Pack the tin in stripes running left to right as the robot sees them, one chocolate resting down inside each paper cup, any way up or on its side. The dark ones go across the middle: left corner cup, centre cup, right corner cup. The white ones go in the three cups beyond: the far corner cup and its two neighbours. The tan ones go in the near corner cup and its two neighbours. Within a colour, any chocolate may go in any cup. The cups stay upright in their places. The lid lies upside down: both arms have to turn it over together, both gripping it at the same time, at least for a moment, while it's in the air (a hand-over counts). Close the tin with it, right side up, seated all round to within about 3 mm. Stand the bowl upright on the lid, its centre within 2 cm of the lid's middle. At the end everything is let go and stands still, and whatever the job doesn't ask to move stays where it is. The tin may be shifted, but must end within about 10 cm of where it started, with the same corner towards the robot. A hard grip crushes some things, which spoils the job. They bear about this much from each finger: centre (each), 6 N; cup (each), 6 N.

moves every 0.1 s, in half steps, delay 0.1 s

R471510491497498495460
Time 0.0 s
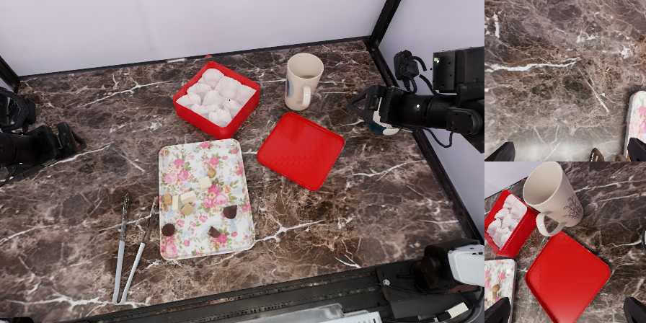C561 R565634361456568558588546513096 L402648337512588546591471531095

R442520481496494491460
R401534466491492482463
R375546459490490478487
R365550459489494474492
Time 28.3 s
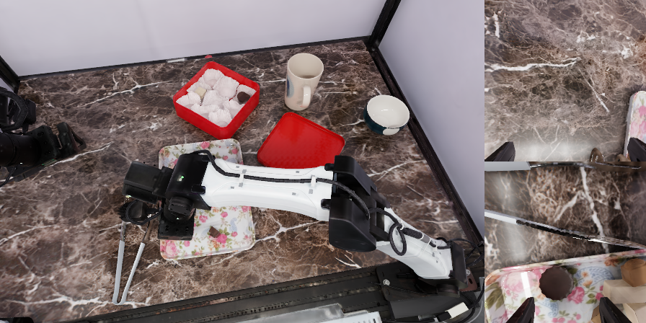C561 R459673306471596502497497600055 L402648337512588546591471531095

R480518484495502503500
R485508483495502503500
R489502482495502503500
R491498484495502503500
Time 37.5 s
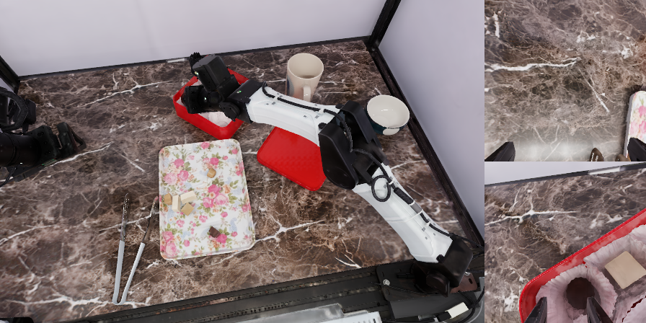C561 R460667395439559552579540547034 L402648337512588546591471531095

R498490500
R504472503502500502500
R508450503505500505500
R509424506506500509500
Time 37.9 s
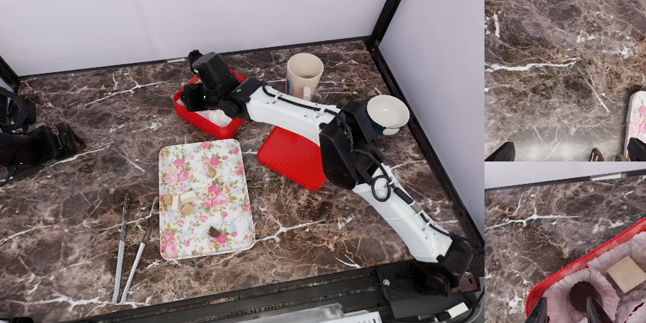C561 R460666395438558553578541547034 L402648337512588546591471531095

R511396506510500512500
R522384480509496506500
R533388451506492499500
R548410401501484484500
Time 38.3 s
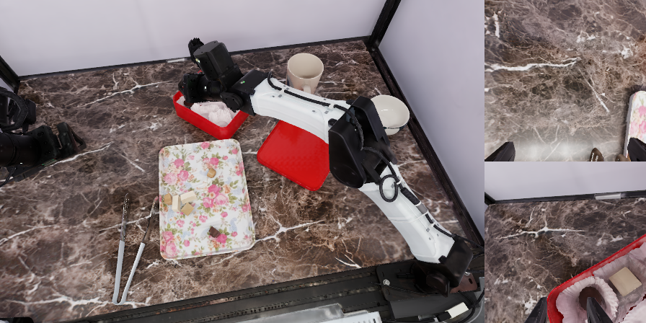C561 R462653394436555554577542548034 L402648337512588546591471531095

R553426363499478473500
R555452329496474465506
R551472306493470458506
R552498300490468452505
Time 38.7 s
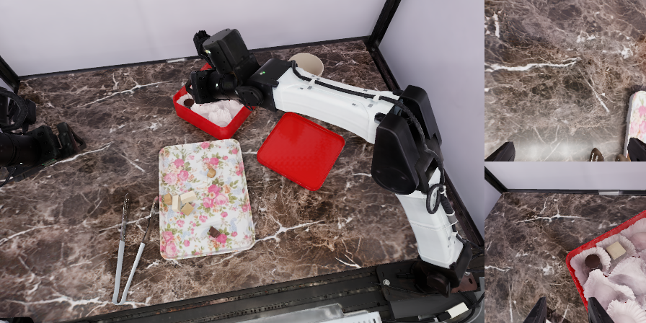C561 R470639374437561548576535555039 L402648337512588546591471531095

R562520304489470447500
R567546309490470443500
R571568310488472441500
R566588315488472441500
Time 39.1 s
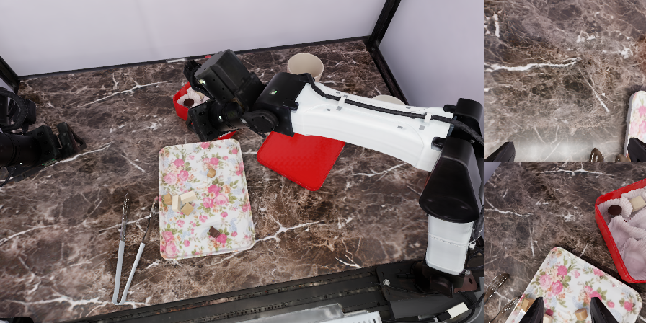C561 R475637345444575536572522566040 L402648337512588546591471531095

R563602320490472441500
R557612340492476446500
R555614355491478448500
R548606381494482456500
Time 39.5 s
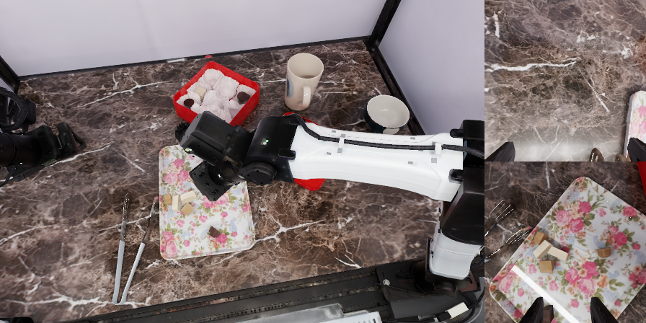C561 R479649318457587524564510576040 L402648337512588546591471531095

R543604398493488460500
R539612422495492462500
R536618437495494462500
R531612461497496469500
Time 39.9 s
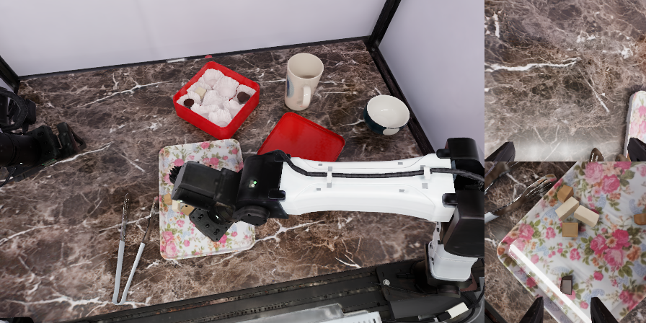C561 R480657304464591519558506581040 L402648337512588546591471531095

R530604479499500473500
R528578489500502480500
R521558494501502486500
R519546493500502488500
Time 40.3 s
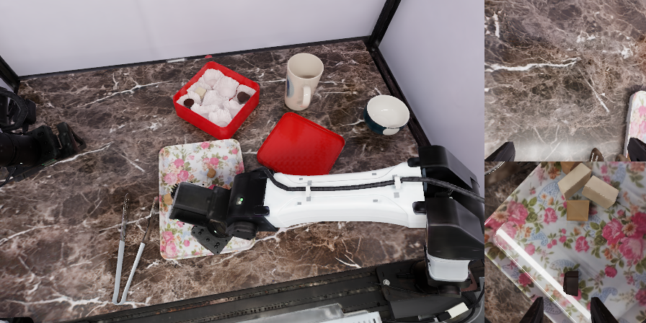C561 R481664303470593518558503581040 L402648337512588546591471531095

R521544494501500486500
R523544494501500486500
R524544492501500486500
R522542492501500486500
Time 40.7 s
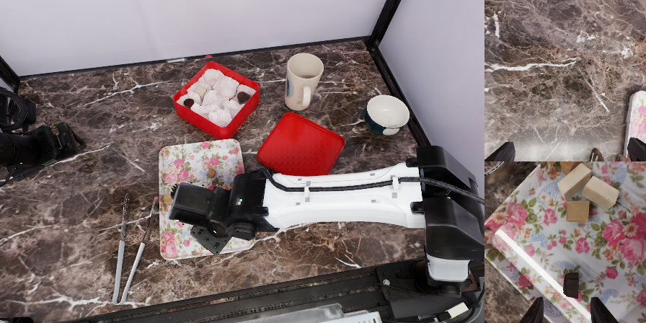C561 R482666303471594519558502581040 L402648337512588546591471531095

R516530493500500490500
R507514495
R504500499
R504496501
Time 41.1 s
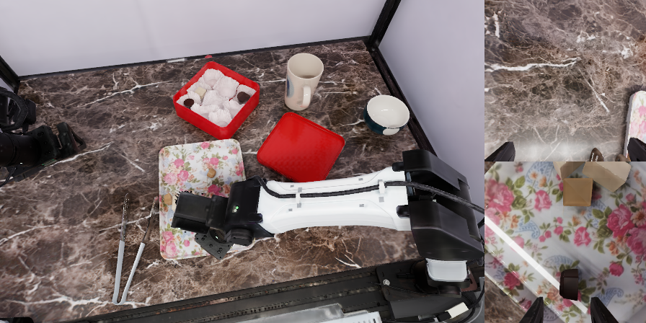C561 R484670302475595519558499581040 L402648337512588546591471531095

R502496500
R502496500
R502496500
R502496500
R502496500
R502496500
R500496500
R500496502
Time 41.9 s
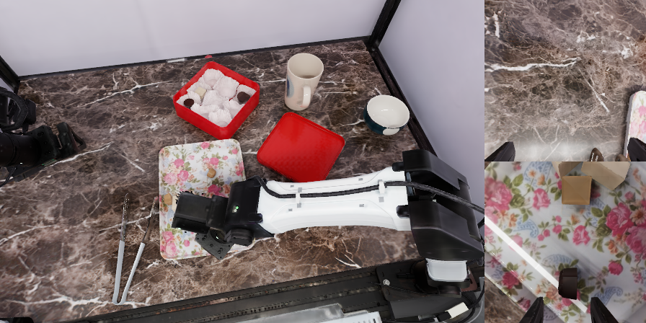C561 R484671302476595519558499581040 L402648337512588546591471531095

R500496500
R495504503500504502500
R493514505500508502500
R491522506500506502500
R488528508
R486536510
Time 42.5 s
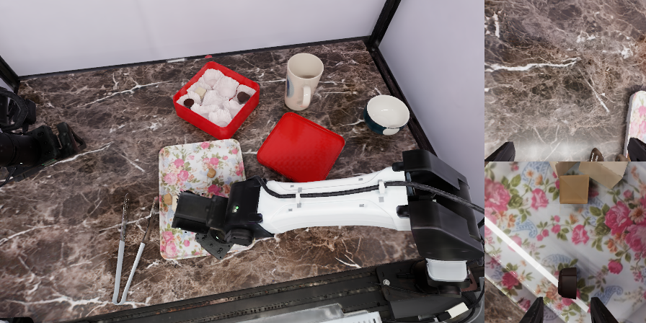C561 R484671302475595519560500580040 L402648337512588546591471531095

R486542510
R490536510
R492528509
R492518509
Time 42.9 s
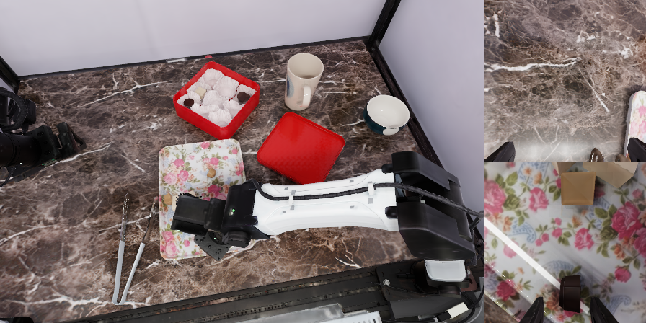C561 R483674302476595519560499580040 L402648337512588546591471531095

R491516506
R493516507
R493516507
R495514505
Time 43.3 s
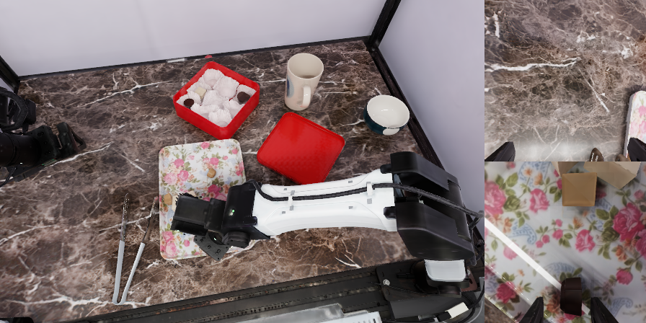C561 R482675302475595519560500580040 L402648337512588546591471531095

R497510506
R499504504
R499500504
R501500504
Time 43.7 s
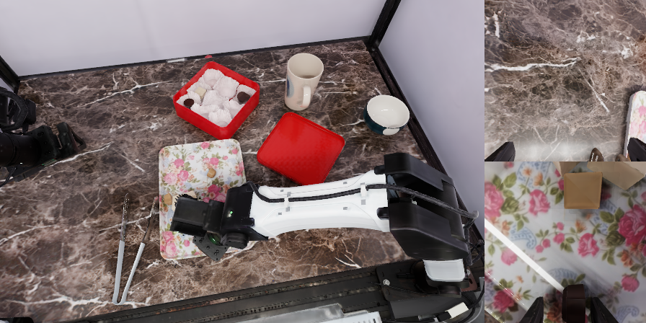C561 R482676302475595519560500580040 L402648337512588546591471531095

hold
hold
hold
hold
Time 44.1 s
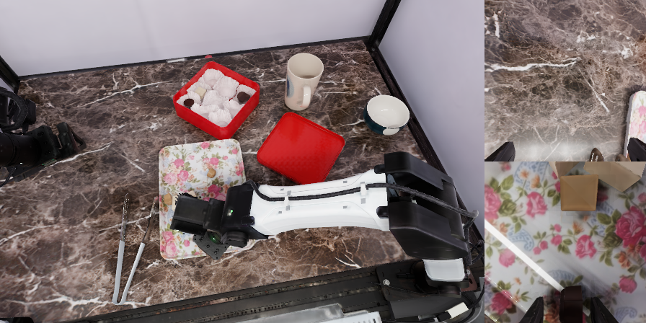C561 R482676303475595519560500580040 L402648337512588546591471531095

hold
R500500498500500498460
R500500498500500500460
R500500498500500500477
R500498498500500500485
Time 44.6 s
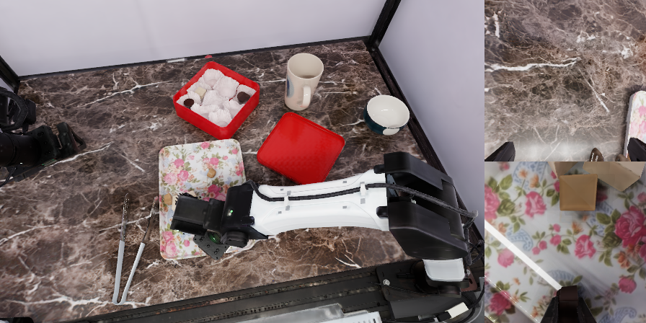C561 R482676303475595519560499580016 L402648337512588546591471531095

R500498498500500500485
R500498498500500500485
R494466499501500508490
R490434498501498516490
R485402514504500525490
R481370527506502534490
R477362571509506540490
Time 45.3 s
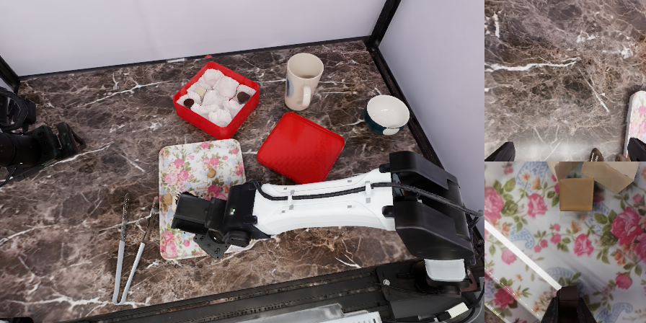C561 R482671303471594520561502580016 L402648337512588546591471531095

R478374612509512540490
R481406651512514535490
R482432667511514530490
R473440670513512531490
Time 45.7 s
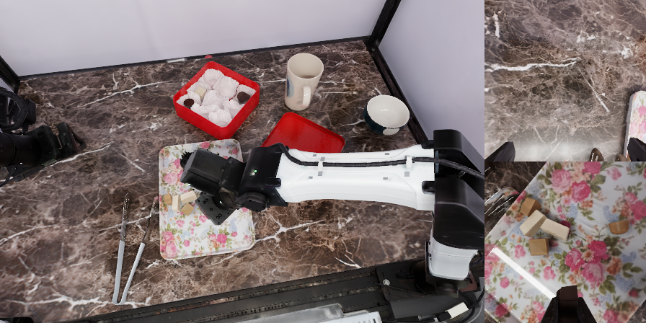C561 R483660324463589528569506572016 L402648337512588546591471531095

R463442672513508531490
R459456671513508529490
R463468672512508524490
R467470671512508524490
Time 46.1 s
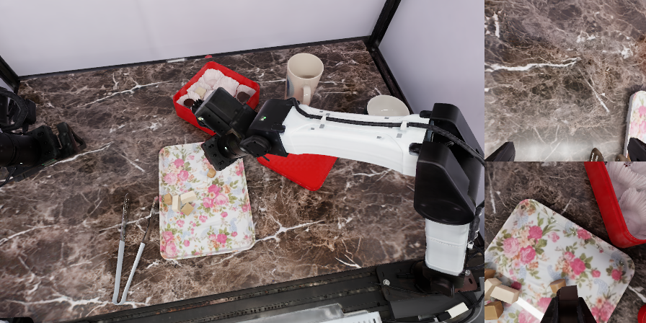C561 R482656352458583537576510564016 L402648337512588546591471531095

R467464669514508525490
R469460659514506525490
R471458649514506525490
R473464629513504521490
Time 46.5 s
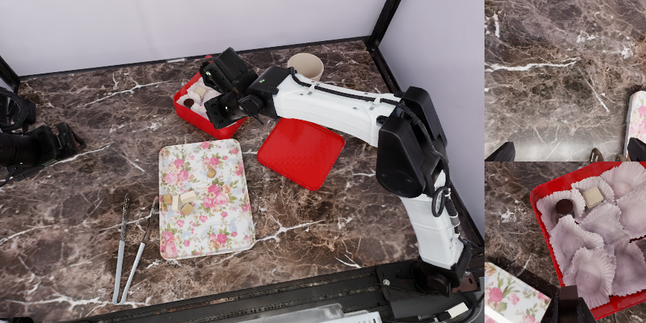C561 R480655379456577545582513556016 L402648337512588546591471531095

R475472613511502518490
R479486592506500513490
R484498574503498509490
R489508549
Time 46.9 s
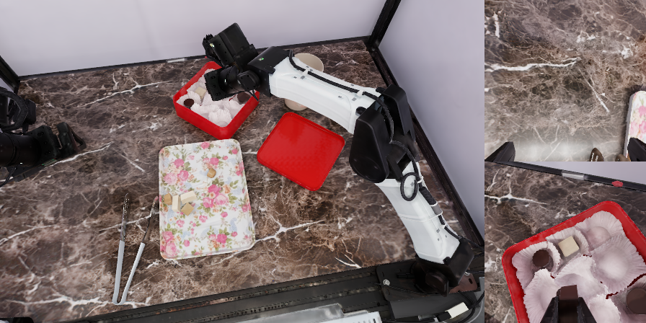C561 R478655397454572551584517552016 L402648337512588546591471531095

R491514525498496502490
R493506507498494500490
R488490500500492502490
R488478500503492505490
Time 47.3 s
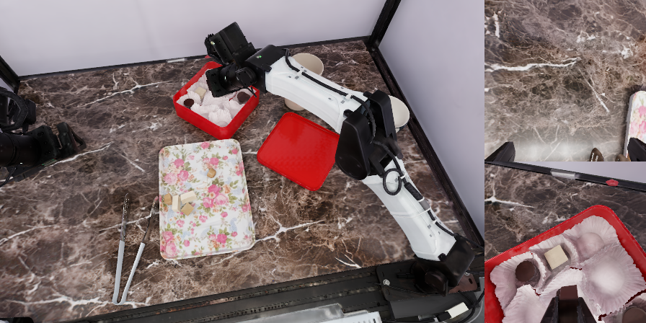C561 R479660400456574550585516551016 L402648337512588546591471531095

R488474500503492507490
R488472500503494507490
R488474500503494507490
R489474502505494507490
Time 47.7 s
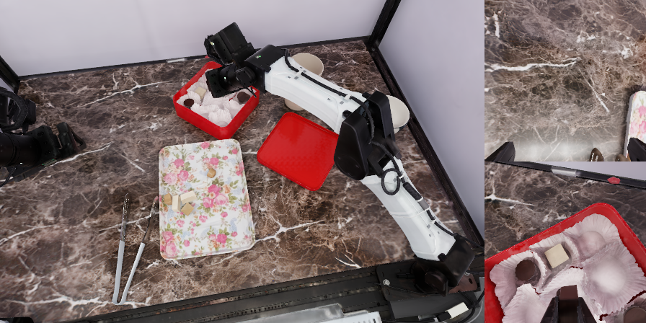C561 R478659400455574549584517552016 L402648337512588546591471531095

R491480503503496505490
R495484503
R495484503
R500492502
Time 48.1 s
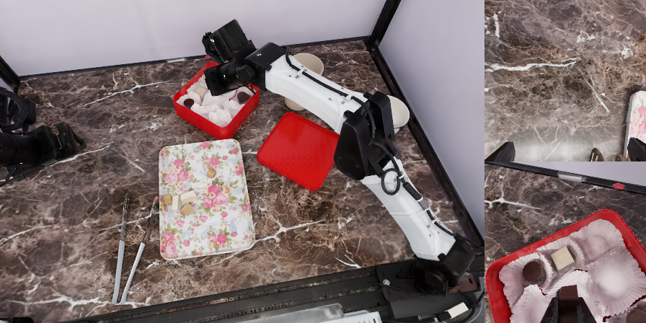C561 R477657400452573549582518554016 L402648337512588546591471531095

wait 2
R502520500498500498490
R502540498495500495490
R505560497493500493490
R505578497492500490490
R507588497490500490490
